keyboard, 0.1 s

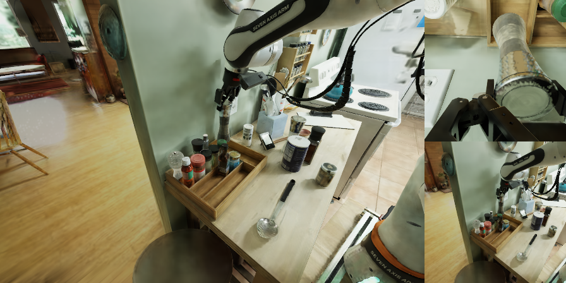R 53 296 700, -19 97 18, -67 0 -74, 65. Camera 535, 0 57 83, 100 0 0

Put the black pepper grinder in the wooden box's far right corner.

> f5 s2 x40
